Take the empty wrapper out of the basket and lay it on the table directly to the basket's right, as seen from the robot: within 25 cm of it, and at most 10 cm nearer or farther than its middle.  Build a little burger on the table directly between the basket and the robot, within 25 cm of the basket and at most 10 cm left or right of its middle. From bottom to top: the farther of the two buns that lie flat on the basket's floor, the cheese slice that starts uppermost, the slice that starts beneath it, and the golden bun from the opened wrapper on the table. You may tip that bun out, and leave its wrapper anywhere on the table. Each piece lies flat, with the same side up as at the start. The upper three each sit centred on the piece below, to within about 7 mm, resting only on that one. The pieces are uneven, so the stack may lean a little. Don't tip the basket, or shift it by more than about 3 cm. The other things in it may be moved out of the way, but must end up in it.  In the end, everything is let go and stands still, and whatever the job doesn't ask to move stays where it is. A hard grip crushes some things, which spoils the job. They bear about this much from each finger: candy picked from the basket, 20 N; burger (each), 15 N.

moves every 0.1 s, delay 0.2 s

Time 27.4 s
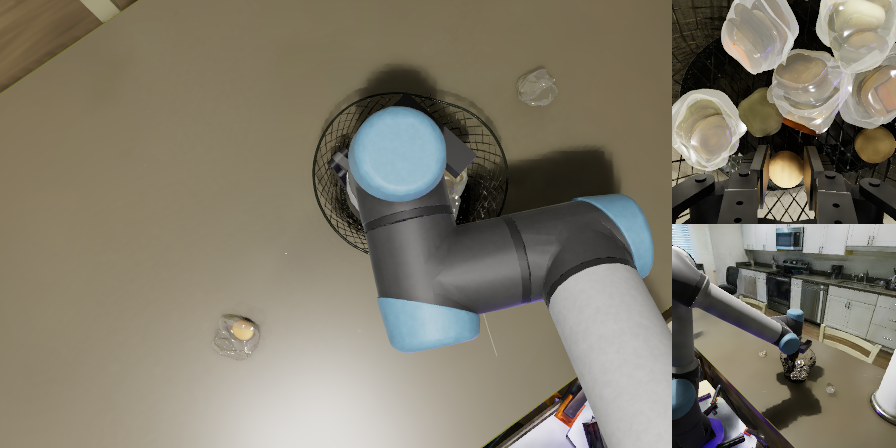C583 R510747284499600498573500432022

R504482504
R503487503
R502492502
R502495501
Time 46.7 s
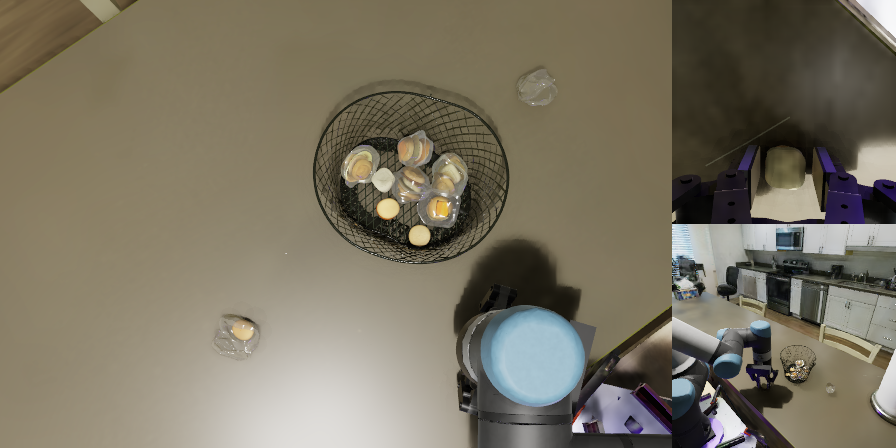C583 R537750246500600500472500404033

R500497502
R500498502
hold
hold
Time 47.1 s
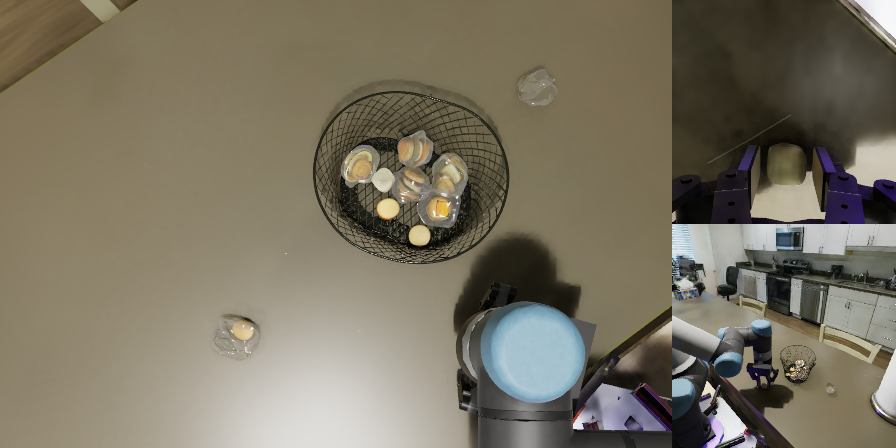C583 R536749246500600499472499404033

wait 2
R499492505
R495469517500498500500
R490436532500497500500
R485402541500496500500
R481377542500495500500
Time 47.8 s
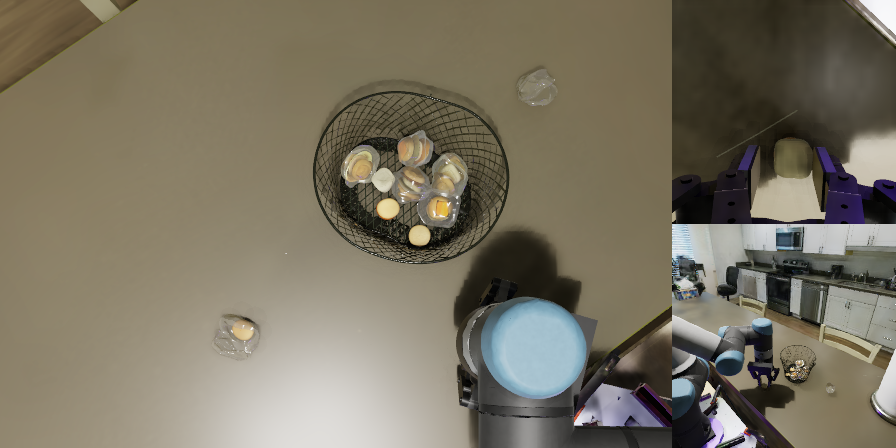C583 R536744249500600500472500404033

R485398531500496500500
R485400522500496500500
R488420513500497500500
R491443507
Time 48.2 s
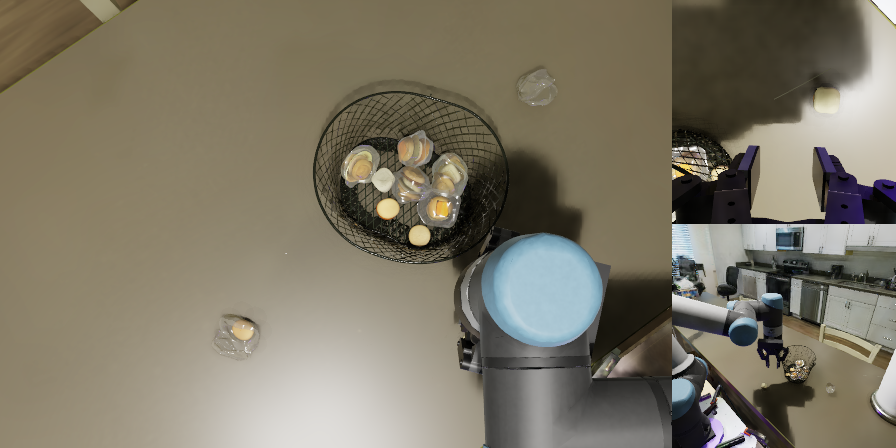C583 R532719258500600500476500403033

R494463503
R497480501
R498490500
R499495500
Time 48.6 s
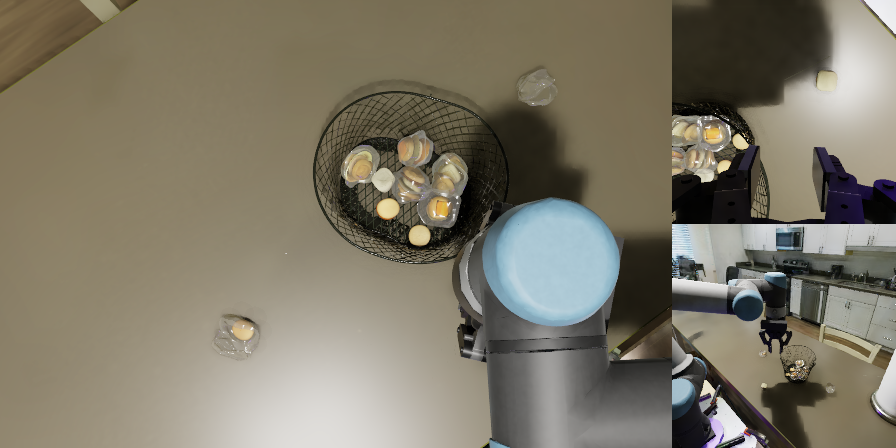C583 R530706260500600500478500403033

R500497500
hold
hold
hold
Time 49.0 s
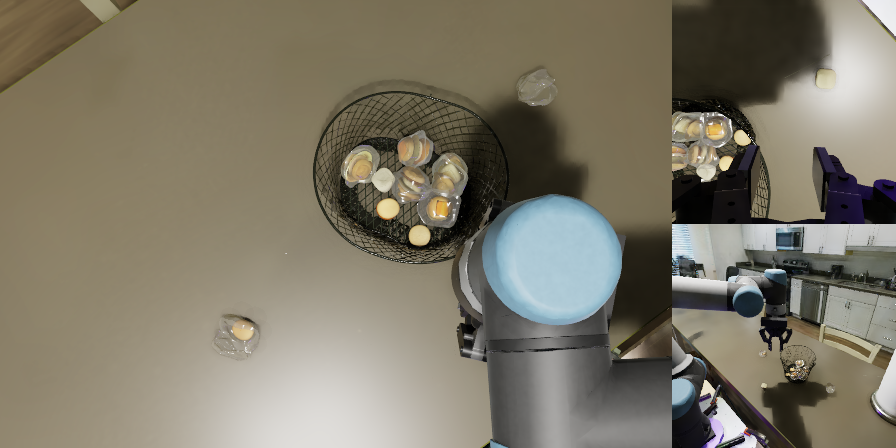C583 R530704260500600500478500403033

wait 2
R497504508
R489515528
R477532554
R463551578
R452568591
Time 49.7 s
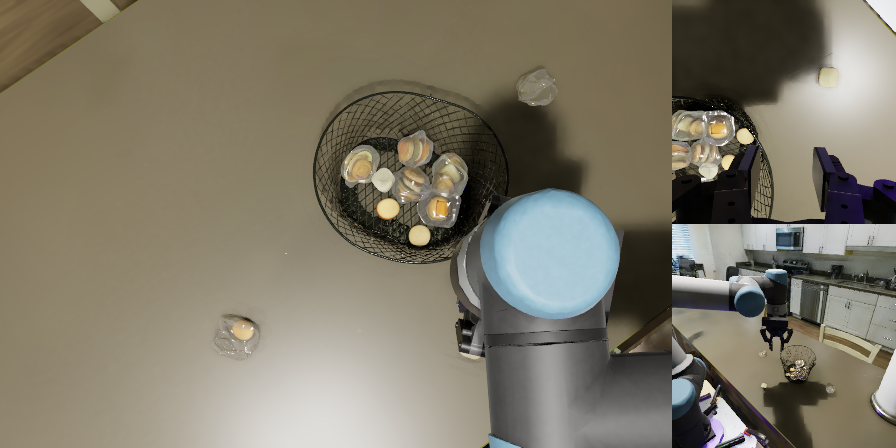C583 R529706264500600500478500403033

R460559574
R459562567
R466553550
R475539535
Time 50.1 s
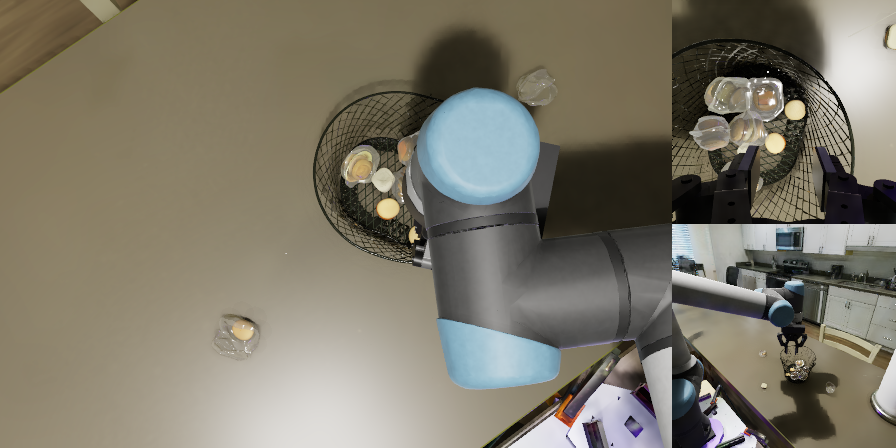C583 R519720284500600500478500403033

R484526521
R491515512
R495508506
R497505503
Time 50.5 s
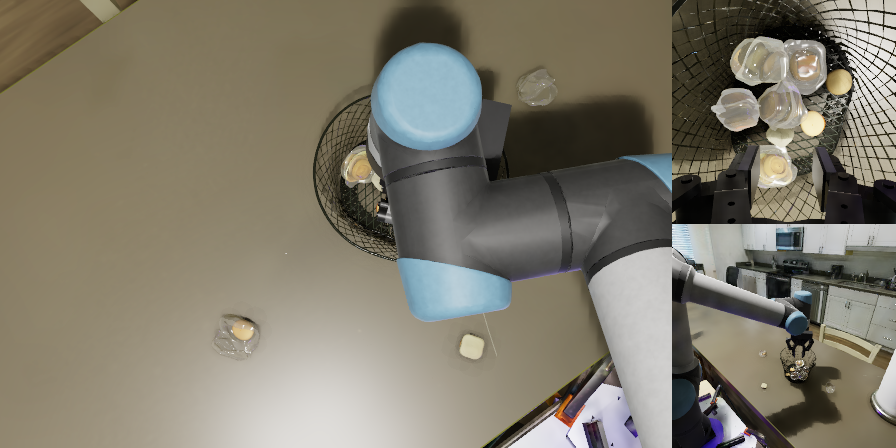C583 R514728292500600500478500403033

R498503501
R499502500
hold
hold
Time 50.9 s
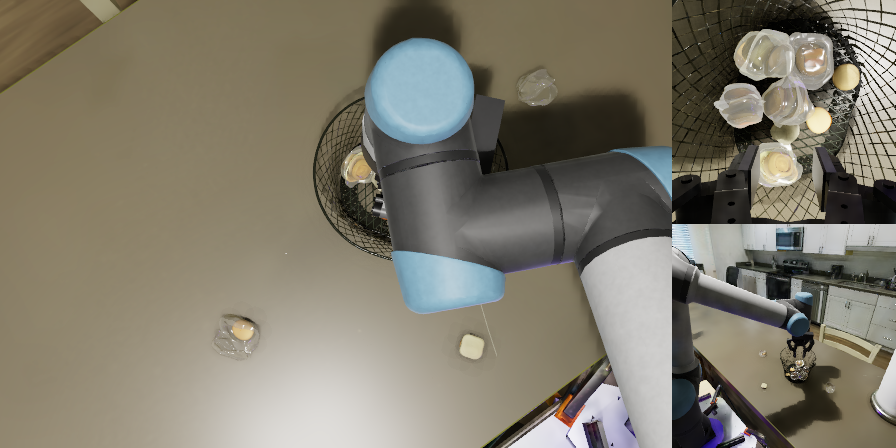C583 R513729292500600500478500403033

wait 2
R499506500500507500500
R497511501500514500500
R495517502500520500500
R494520502500525500500
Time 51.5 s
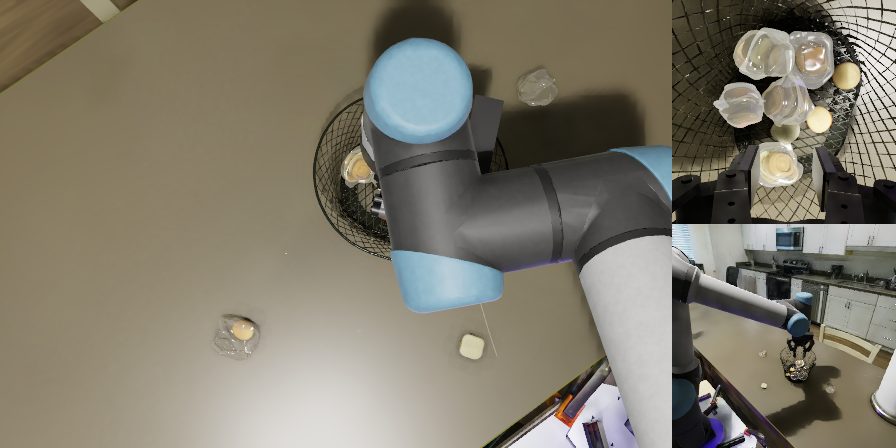C583 R513730293500600500475500403033

R494522502500526500500
R495523501500526500500
R497518500500520500500
R498518500500513500500
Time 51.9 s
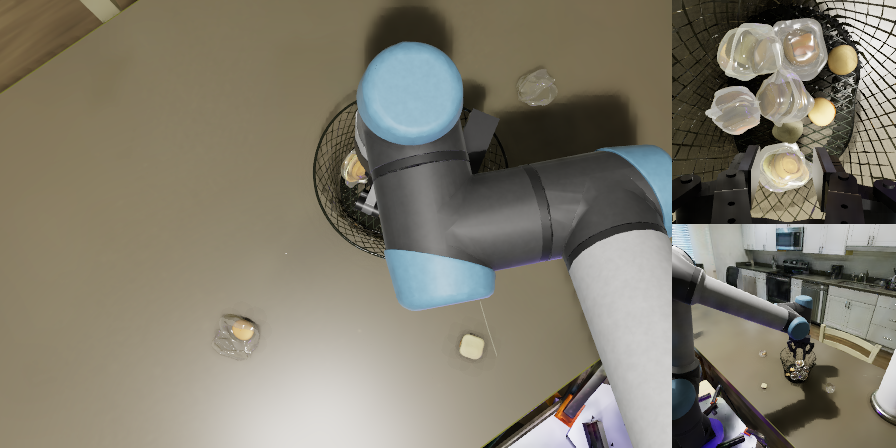C583 R512734294500600500456500410033

R499517499500508500500
R499516499500504500500
R500516499
R500515499
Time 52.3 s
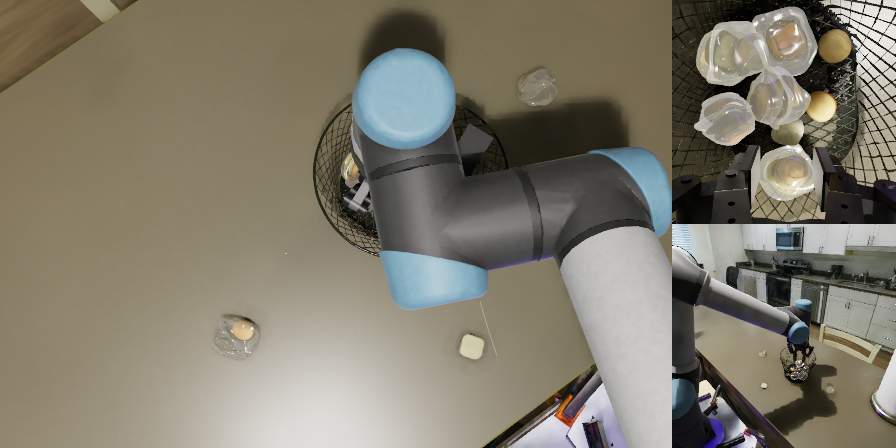C583 R511738294500600500446500416033

R500514499
R500512498
R500511498
R500510498
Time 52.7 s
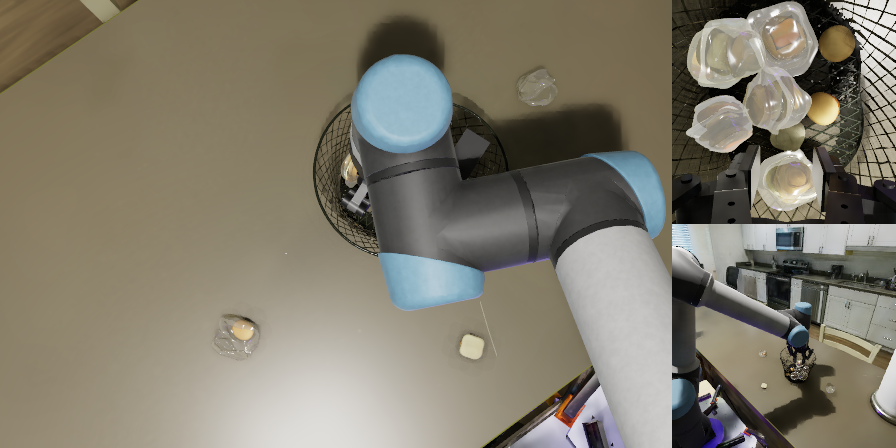C583 R511742294500600501445501416033

R501510498
R501510499
R501509499
R501508499
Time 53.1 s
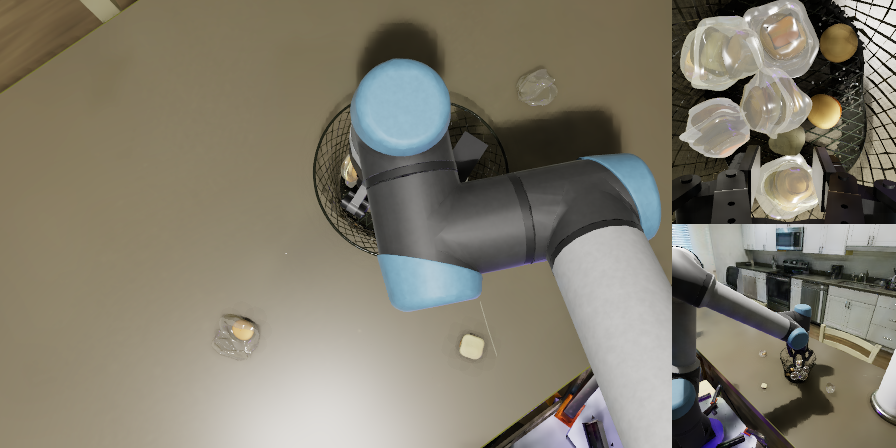C583 R511744294500600501445501416033

R501507499
R501507498
R501507498
R501507498
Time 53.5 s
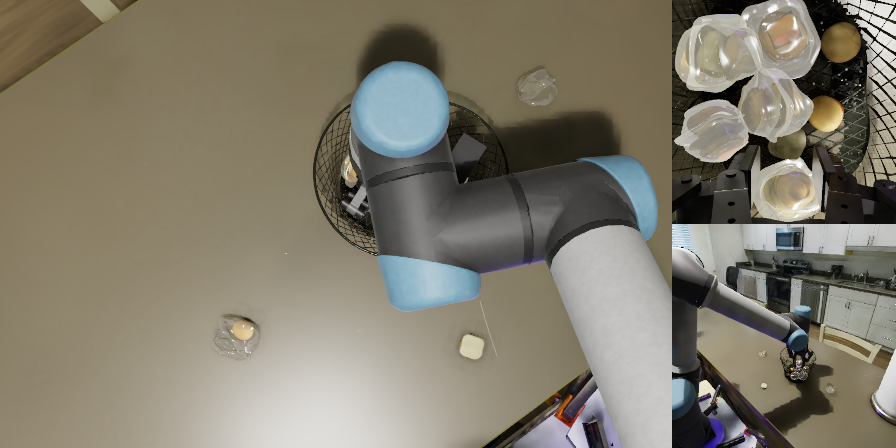C583 R511745294500600501445501416033

R501506499
R501506499
R501506499
R501506499
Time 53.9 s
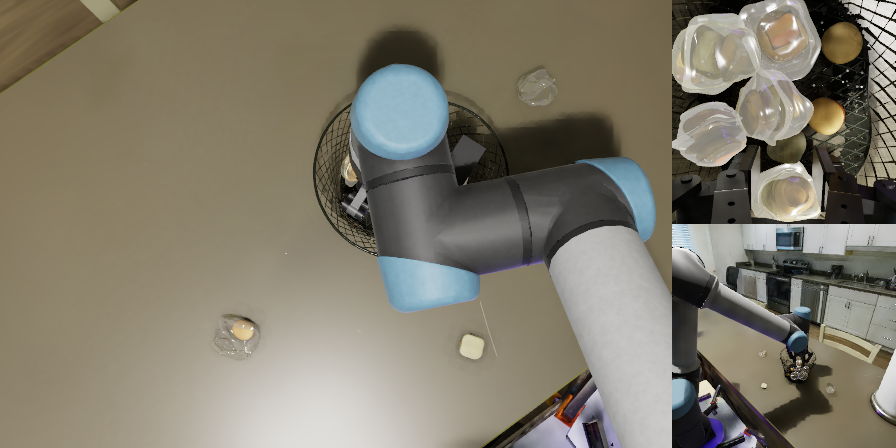C583 R511746294500600501445501416033

R502505499
R502505498
R502504498
R502505499
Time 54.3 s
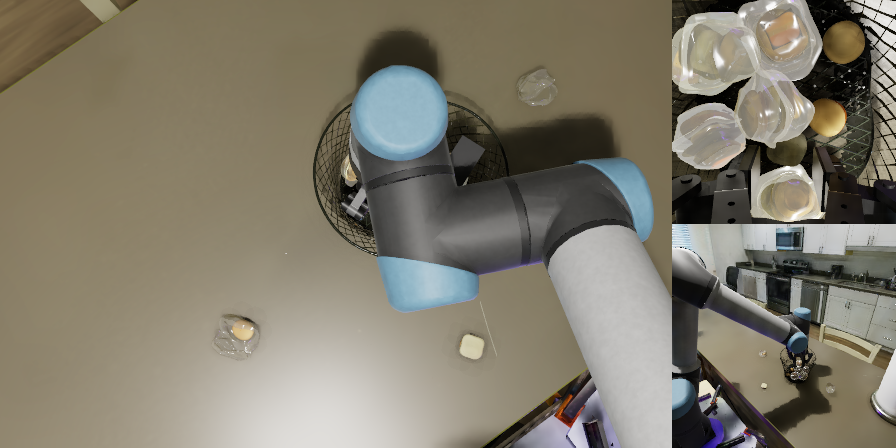C583 R511747294500600501445501416033

R502505499
R502505499
R502505499
R502504499
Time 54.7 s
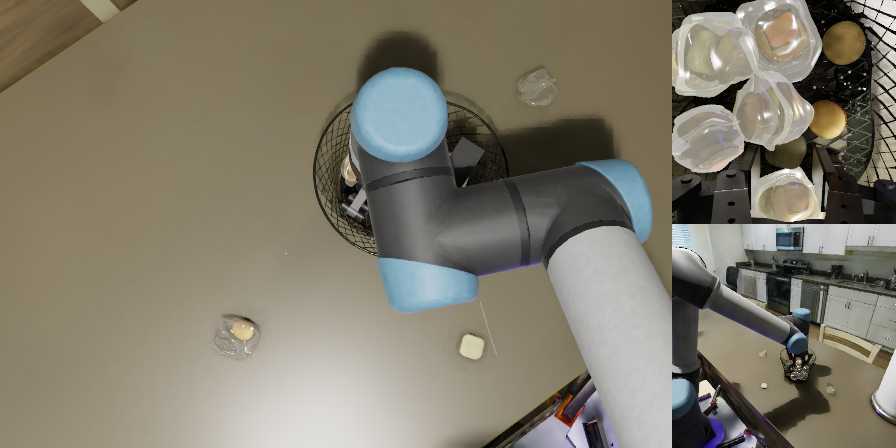C583 R511748294500600501445501416033

R502503499
R502502499
R502502499
R502501500
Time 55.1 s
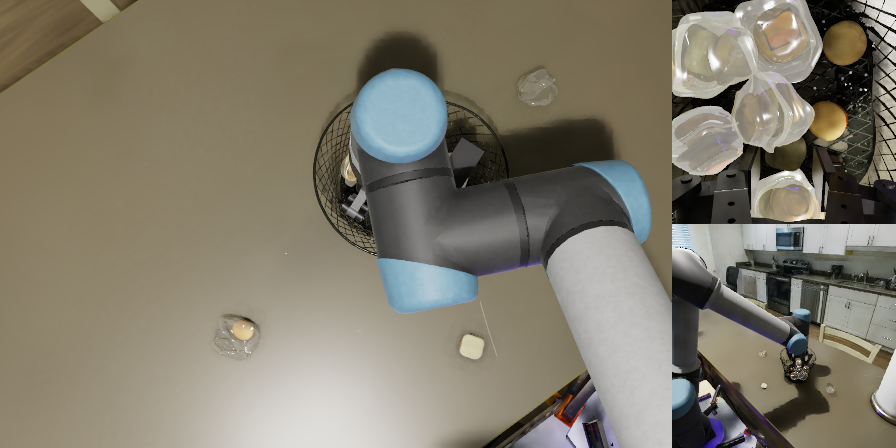C583 R511749293500600500445500416033

hold
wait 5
R499500500500500500490
R499500500500500500490
R499500500500500500490
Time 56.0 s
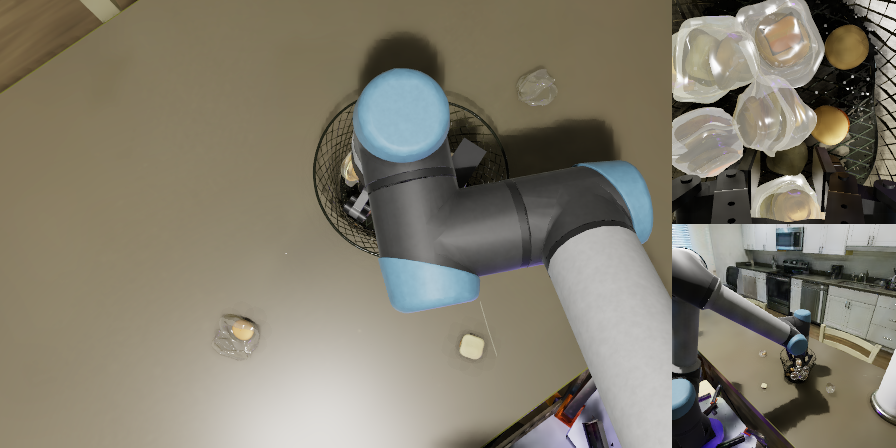C583 R512749293500600500445500416033

hold
hold
hold
hold
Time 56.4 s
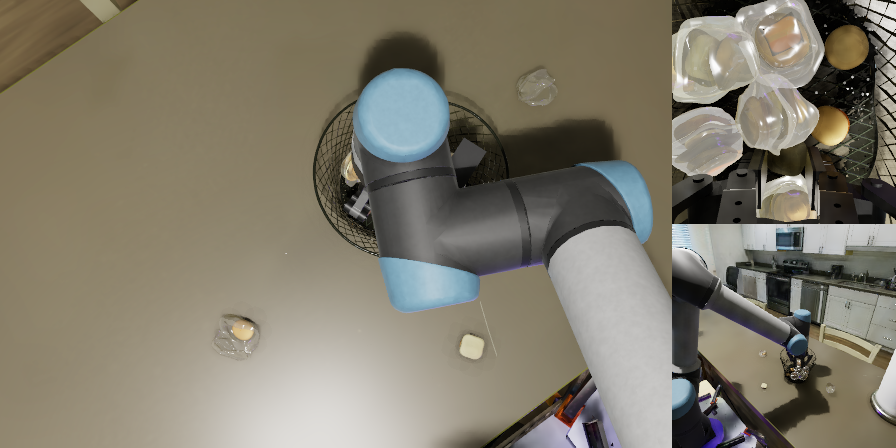C583 R512749293500600500445500416023

hold
R500496500
R500494500
R500490500
R499486500
R498482501
R498480501
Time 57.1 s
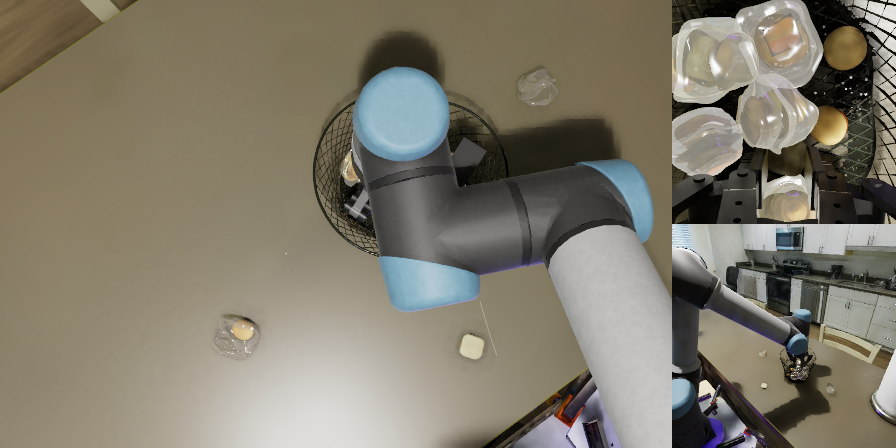C583 R512748293500600500445500416024

R498477501
R498476501
R498480501
R499485501
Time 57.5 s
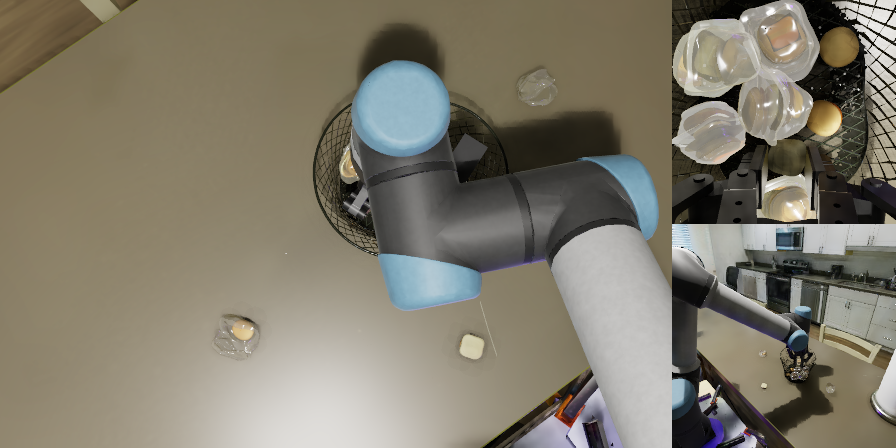C583 R511744293500600499446500416024

R499490501
R499493501
R499495501
R500496501
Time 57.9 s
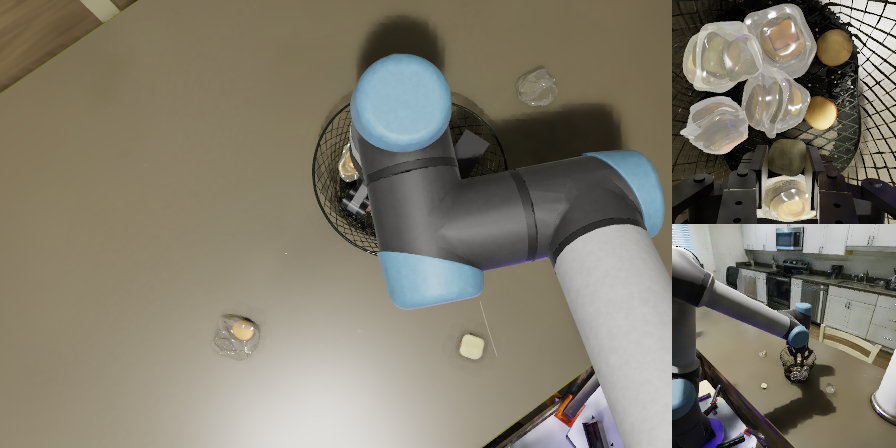C583 R511741293500600499446500416024

R500497500
R500498500
hold
hold
